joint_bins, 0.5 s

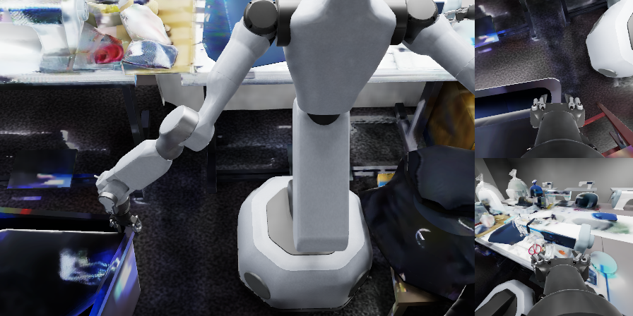R joints -132 50 109 123 51 -36 -55, 292 -434 245, 72 33 -61, 40 -91 -2, 90. L joints 118 -57 -63 -45 5 -10 43, -237 655 -249, 1 -1 -100, -25 -97 1, 60. Camera -1196 311 1385, 62 -2 -79, -3 -100 0

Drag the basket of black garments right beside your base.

128 128 128 128 128 128 128 255 121 129 131 136 130 125 126 170
